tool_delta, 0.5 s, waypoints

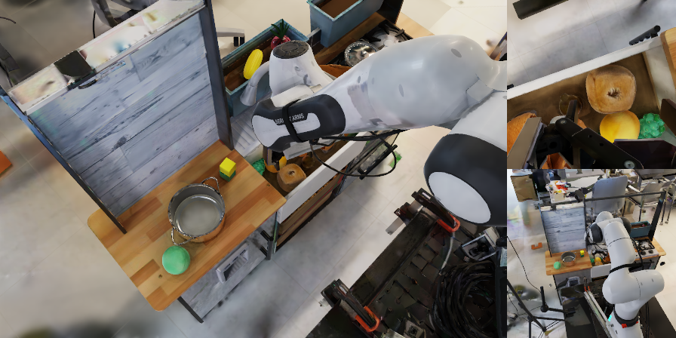R 98 920 482, 9 98 -18, -92 1 -40, 89. Camera 944, 0 89 45, 100 0 0

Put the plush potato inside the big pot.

R491497503499501499501
